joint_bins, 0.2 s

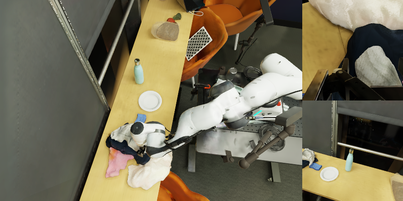R joints 43 75 -24 -66 38 130 25, 623 328 73, -10 3 -99, 28 96 0, 80. Camera 520 635 1394, 9 -44 -89, -99 -17 -1

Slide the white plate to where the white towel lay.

128 128 128 128 128 128 128 230
